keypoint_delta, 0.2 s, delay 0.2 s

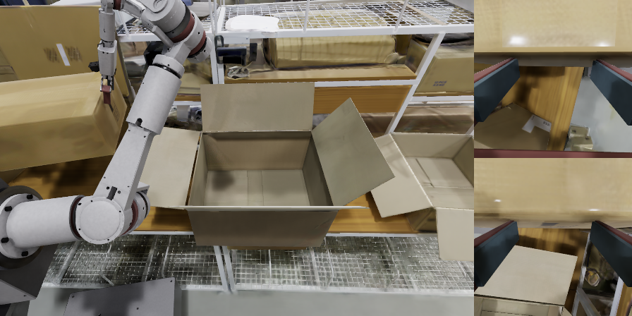R -471 438 777, -37 93 3, -18 -11 98, 74. L -950 438 693, 33 93 16, 18 10 -98, 73. Base. Head 18 45. Camera 981, -2 70 71, 100 3 0

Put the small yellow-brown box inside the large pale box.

R516483504500500504501500495 L517483500499500505500500496 B500500500
